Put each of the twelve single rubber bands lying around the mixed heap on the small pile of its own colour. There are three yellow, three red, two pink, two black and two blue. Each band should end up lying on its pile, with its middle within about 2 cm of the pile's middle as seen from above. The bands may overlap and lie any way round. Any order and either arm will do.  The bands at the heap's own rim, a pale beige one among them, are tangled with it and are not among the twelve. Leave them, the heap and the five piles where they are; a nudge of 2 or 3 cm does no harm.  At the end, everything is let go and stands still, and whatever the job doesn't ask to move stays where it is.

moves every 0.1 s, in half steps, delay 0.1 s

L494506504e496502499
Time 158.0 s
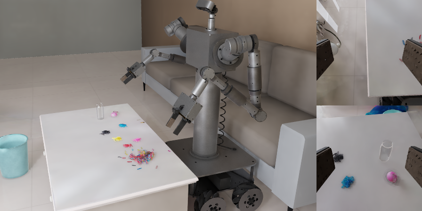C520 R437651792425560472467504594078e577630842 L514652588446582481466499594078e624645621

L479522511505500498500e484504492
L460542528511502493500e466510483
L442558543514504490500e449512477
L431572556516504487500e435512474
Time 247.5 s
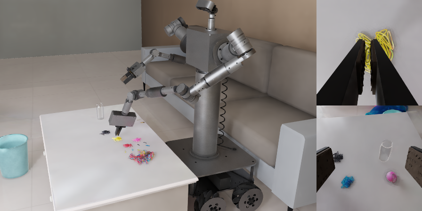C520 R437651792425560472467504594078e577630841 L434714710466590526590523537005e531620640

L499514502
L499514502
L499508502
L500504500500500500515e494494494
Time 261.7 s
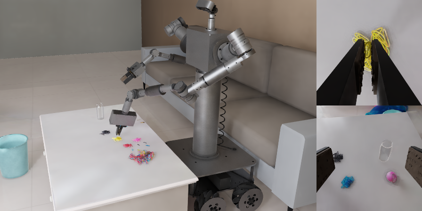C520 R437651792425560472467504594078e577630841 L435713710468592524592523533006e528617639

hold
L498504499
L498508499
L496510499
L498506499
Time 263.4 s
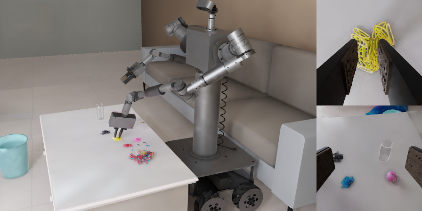C520 R437651792425560472467504594078e577630841 L434717709468592524592523533021e528616641

L500490500500500500519
L500480500500500500519
L500486500500500500505
L499496497
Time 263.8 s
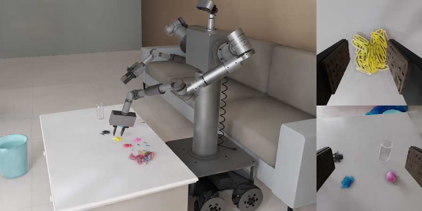C520 R437651792425560472467504594078e577630841 L434714711468592525592523532040e527615640

hold
hold
L502502494e500502494
L508502477499498496500e500504477
L516502450500496489500e499508455
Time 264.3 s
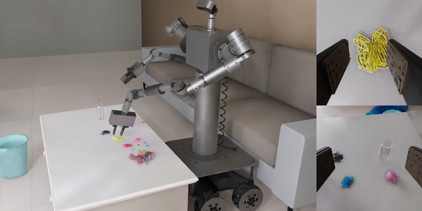C520 R437651792425560472467504594078e577630841 L435714710469592525592523532040e527616638

L525500426501494485500e504512431
L537498405500492483500e509514412
L548494386498492482500e514514397
L560488371497492480500e525512386
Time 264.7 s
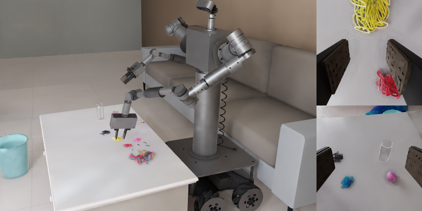C520 R437651792425560472467504594078e577630841 L441713694478595523592513536040e529618623

L574482355493492478500e534508376
L588474347493492478500e545502372
L600466341490494479500e556496369
L609458340489496479500e565490375
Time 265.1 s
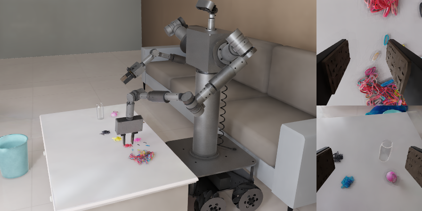C520 R437651792425560472467504594078e577630841 L458708664492598518592500540040e536619598

L618452345486500480500e571482381
L622448353485500482500e574476391
L622448363483500483500e574470401
L615448378482502485500e569468415
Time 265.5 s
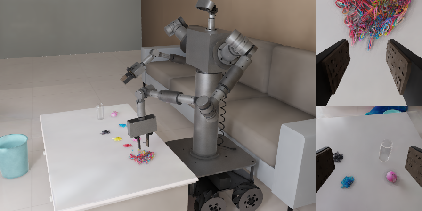C520 R437651792425560472467504594078e577630841 L482697634506600508591491541040e550615574

L605450398486504486500e563468431
L588456417487504489500e554470445
L567468439490502492500e540476461
L538482465493500495500e523486478
